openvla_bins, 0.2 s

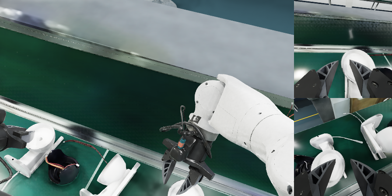R 69 219 751, -39 87 29, -70 -49 52, 41. L -344 98 856, 35 -4 94, 91 25 -33, 41. Camera 790, 0 -64 -77

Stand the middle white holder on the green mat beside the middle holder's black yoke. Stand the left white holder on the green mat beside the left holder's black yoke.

132 107 108 128 128 127 119 133 104 113 129 128 129 120
